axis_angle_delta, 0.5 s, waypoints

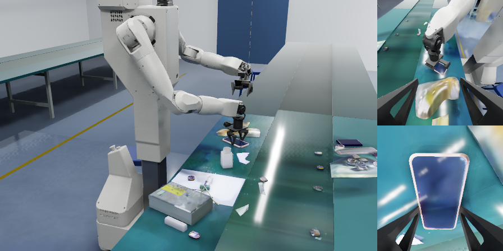R 485 161 15, 0 1 -100, 54 84 1, 78. L 452 338 266, 0 -82 -57, -100 0 1, 89. Base. Camera 895 -1893 875, -31 89 -34, 94 33 0

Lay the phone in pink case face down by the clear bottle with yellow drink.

right position: -0.5 -0.2 2.5; rotation: 0.36 -0.66 0.66 1.2; gripper: 3.8
left rotation: -0.63 -0.44 0.64 0.1; gripper: 8.9
base: 0.0 0.0 0.0
